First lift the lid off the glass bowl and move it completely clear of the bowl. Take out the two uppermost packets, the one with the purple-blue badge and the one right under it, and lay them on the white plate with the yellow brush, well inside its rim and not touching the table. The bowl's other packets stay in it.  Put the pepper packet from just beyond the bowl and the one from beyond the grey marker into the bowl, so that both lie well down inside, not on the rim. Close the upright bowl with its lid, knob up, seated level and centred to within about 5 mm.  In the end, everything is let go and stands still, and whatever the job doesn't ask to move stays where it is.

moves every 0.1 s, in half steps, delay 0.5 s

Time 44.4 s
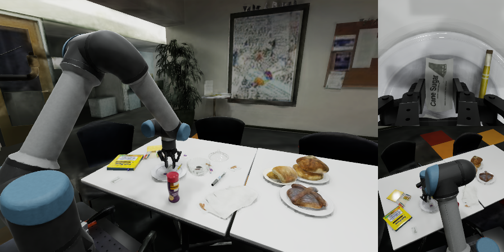C517 R471627480500600500598500481029

hold
hold
hold
R500488500
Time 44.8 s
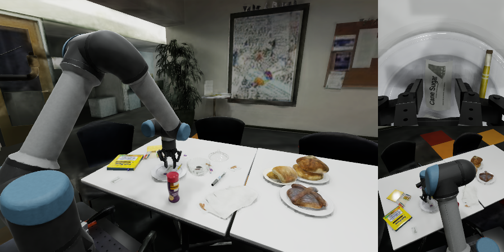C517 R471627480500600500598500481036

R500478500
R500446500
R500416500
R515394504500506500526
R531382506500512500526
R566400512500524500526
R600422517501536498526
R635448523501548498512
R658468528501558498500
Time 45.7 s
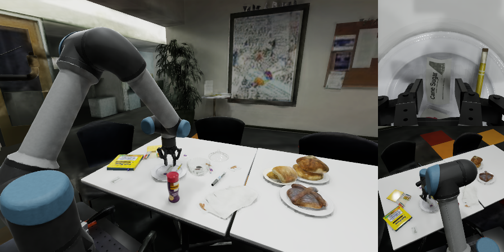C517 R471622480500600500598500481036

R676484531500564500500
R684494530500568500500
R687500530500568500500
R687502530500568500500
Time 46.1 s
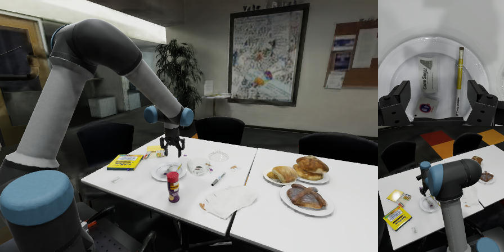C517 R477611481500600499596500472062

R670518527500562500500
R652532524500556500500
R615566516499542502500
R584596511499530502500
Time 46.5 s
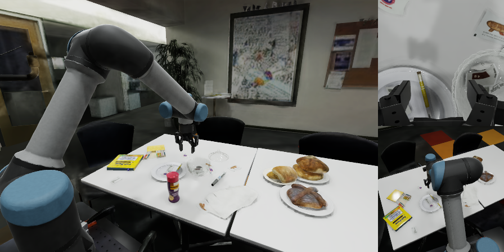C517 R497607486500600500586500449062

R552612507499518502500
R530616503500510500500
R514598501
R508578499
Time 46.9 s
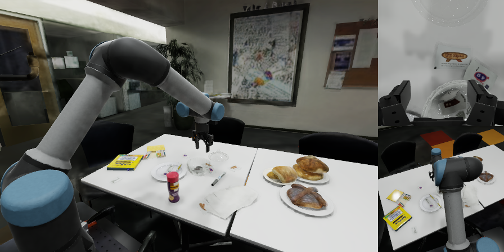C517 R518608489500600500570500429062

R504554498
R501536496
R501524496
R499516494
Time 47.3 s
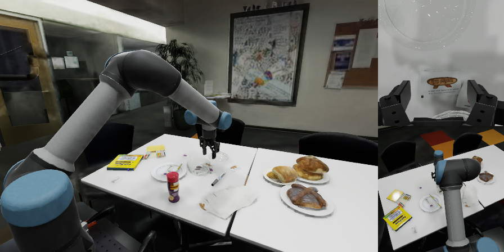C517 R526620490500600500563500423062

R498512496
R498510496
R498510496
R500506497
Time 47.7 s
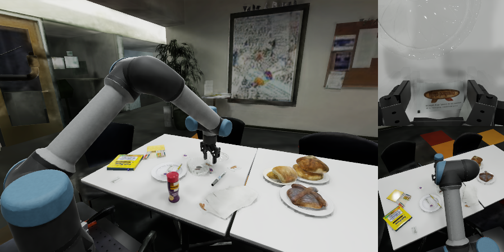C517 R526626491501600500563500422062

R500504497
hold
hold
hold
